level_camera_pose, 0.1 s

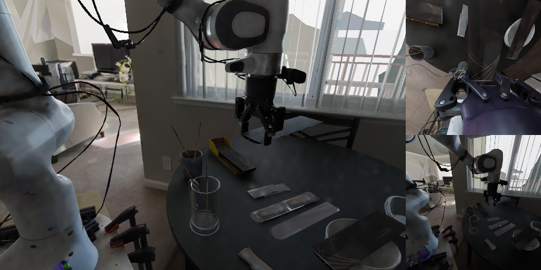R 141 253 569, 0 100 -1, 58 -1 -81, 78. Camera 562, 0 39 92, 100 -1 0
R535563392500600499558499419078

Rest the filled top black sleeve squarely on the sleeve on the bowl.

R542570377500600500545500411037
